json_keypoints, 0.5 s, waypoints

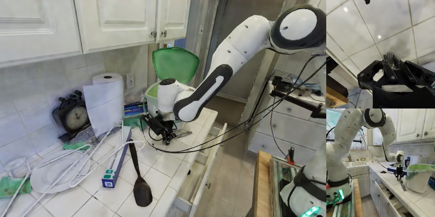R 582 -20 14, -3 -6 -100, 90 -43 0, 26. Camera 313 559 586, 40 -77 -50, -86 -50 7
{"arm": {"points": [586.2, -12.2, 133.3, 561.5, -9.9, 13.7, 603.2, -29.8, 13.6]}}

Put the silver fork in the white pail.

{"arm": {"points": [547.9, -5.5, 222.5, 534.6, -8.4, 102.9, 552.6, -17.1, 102.8]}}
